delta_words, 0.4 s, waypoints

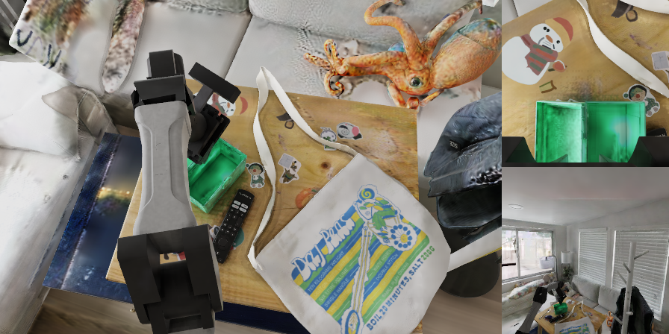R -109 673 358, 23 92 32, 80 1 -61, 35. Camera 750, 0 90 44, 100 0 0

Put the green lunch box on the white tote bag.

R right 1 down 19 away 2 tipnear 1 open 1
